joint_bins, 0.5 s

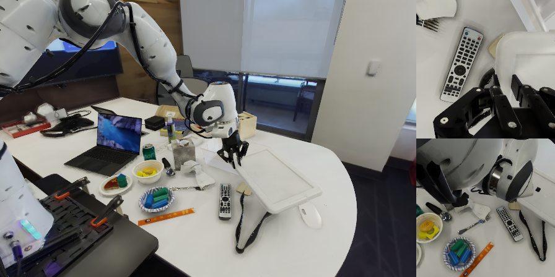R joints -12 47 -16 -101 10 156 99, 610 -338 160, 10 -18 -98, 75 -63 20, 23. Camera -49 -614 642, 76 47 -45, 52 -85 -2

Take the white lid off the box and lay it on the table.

102 164 106 181 150 89 189 1
